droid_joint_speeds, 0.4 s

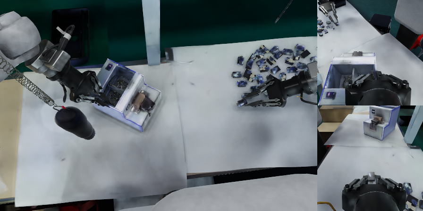R joints -116 -6 59 95 50 17 -66, 343 -271 47, -3 77 -64, 100 4 0, 18. L joints 111 46 -61 -98 -62 -21 67, 358 130 127, -36 -53 -77, -83 56 0, 5. Camera 121 23 879, 28 -3 -96, -12 -99 0

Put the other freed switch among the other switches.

[-0.19, -0.23, 0.05, -0.45, 0.20, 0.42, -0.32, 1.00, 0.00, 0.00, 0.00, 0.00, 0.00, 0.00, 0.00, 1.00]
